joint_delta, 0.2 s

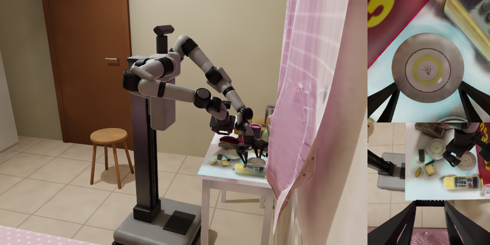R joints -10 88 -8 -122 27 4 -74, 440 -245 222, -6 57 -82, 100 9 -1, 43. L joints -50 -14 -74 -30 66 41 3, 551 -59 13, 25 -18 -95, -60 -80 0, 89. Torso joints 627. Base. Camera 732 -1479 728, -34 87 -34, 93 36 0

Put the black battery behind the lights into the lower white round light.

R500500500500500500500495 L497513492475516500509501
